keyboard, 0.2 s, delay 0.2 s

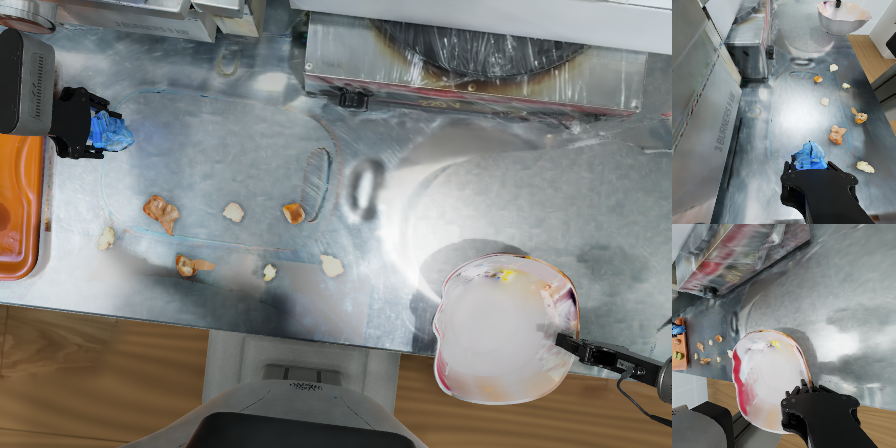R 346 731 -181, -50 86 12, 84 51 -19, 4. L -281 737 108, 41 91 -4, -11 0 -99, 38. Camera 808, 4 100 -2, 100 -4 0

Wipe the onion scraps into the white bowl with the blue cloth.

R> a4 s27 e1 x4 L> d18 r1 s12 e1 x38
